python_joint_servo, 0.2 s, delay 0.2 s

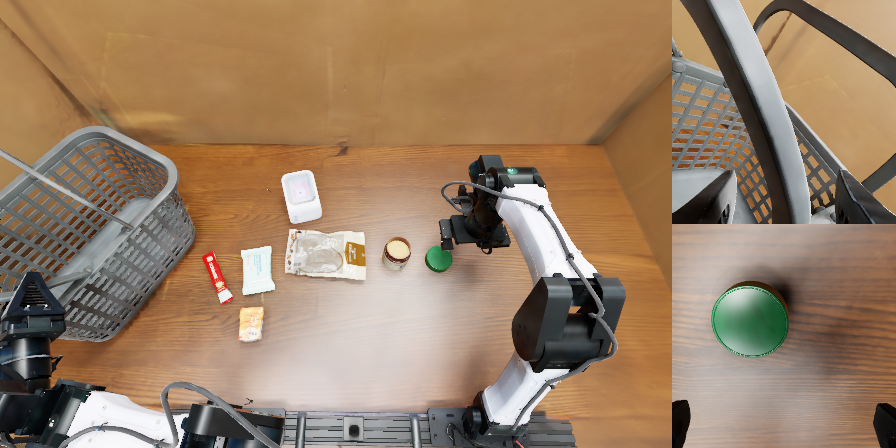R joints -1 111 95 -76 -1 -4, 367 -253 120, -1 0 -100, 2 -100 0, 92. L joints 81 60 38 29 60 -42, 197 516 342, 94 34 6, 24 -77 59, 47. Camera 31 38 858, 47 1 -88, 0 -100 -1
right.servo_j([-0.014, 1.944, 1.656, -1.320, -0.012, -0.064])
right.gripper.move(0.092)
left.servo_j([1.406, 1.051, 0.669, 0.502, 1.052, -0.736])
left.gripper.move(0.047)

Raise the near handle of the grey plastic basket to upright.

left.servo_j([1.397, 1.021, 0.667, 0.468, 1.028, -0.712])
left.gripper.move(0.034)
